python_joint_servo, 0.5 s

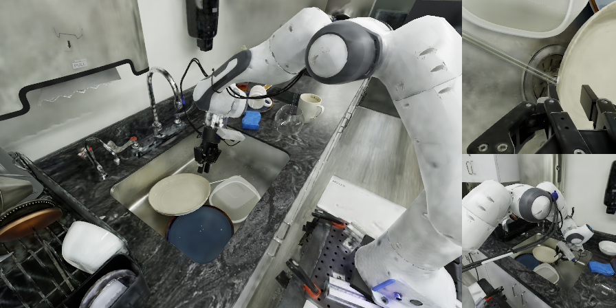R joints -14 49 4 -90 31 120 -27, 625 -1 -78, -15 53 -83, 14 85 52, 30. Camera 214 455 542, 41 -64 -66, -81 -59 7
arm.servo_j([-0.240, 0.859, 0.075, -1.579, 0.544, 2.094, -0.476])
arm.gripper.move(0.030)

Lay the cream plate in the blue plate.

arm.servo_j([-0.235, 0.863, 0.072, -1.570, 0.539, 2.088, -0.462])
